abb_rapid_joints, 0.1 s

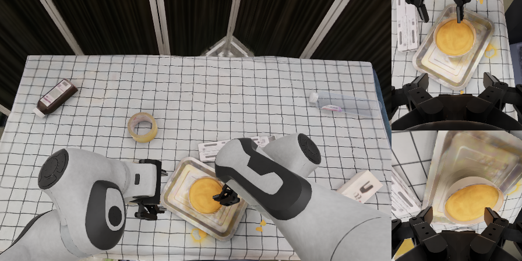R joints -5 2 22 -152 53 144 22, 368 -68 89, -10 47 -88, -98 8 16, 80. L joints -26 -22 6 -167 -44 148 60, 325 84 157, 3 -45 -89, -100 -6 0, 85. Camera 241 0 858, 36 1 -93, 6 -100 1
T_ROB_R: MoveAbsJ [-4.5,1.9,21.6,-152.4,53.4,144.3,21.9], vmax, fine, tool0;
T_ROB_R: g_MoveTo 79.6;
T_ROB_L: MoveAbsJ [-25.6,-22.1,6.4,-166.8,-44.4,147.9,59.9], vmax, fine, tool0;
T_ROB_L: g_MoveTo 84.9;

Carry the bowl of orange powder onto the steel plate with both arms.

T_ROB_R: MoveAbsJ [-7.2,-6.3,18.0,-160.9,59.9,142.7,0.3], vmax, fine, tool0;
T_ROB_R: g_MoveTo 84.7;
T_ROB_L: MoveAbsJ [-37.3,-5.1,10.1,-160.8,-72.5,154.3,81.7], vmax, fine, tool0;
